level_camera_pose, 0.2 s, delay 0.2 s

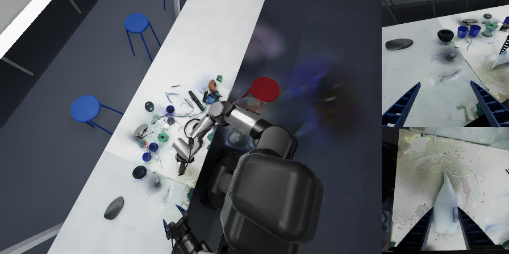R -43 1013 16, -3 98 -20, -99 0 15, 48. L -117 916 -291, -62 56 55, 66 -1 75, 101. Camera 1053, 0 97 24, 100 0 0
R489753254497598480401500515048 L471729177438556555566499575101

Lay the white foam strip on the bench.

R490755255497598481401500516045
